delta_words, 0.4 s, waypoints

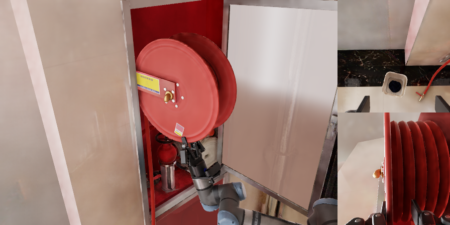R 51 610 999, -30 -91 29, 65 3 76, 36. L -314 1030 587, -28 89 35, 78 0 62, 87. Camera 2069, -2 44 90, 100 4 0

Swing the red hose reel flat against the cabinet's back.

R right 46 down 1 away 80 tipnear 5 ccw 14 tipleft 5 close 1 L open 1
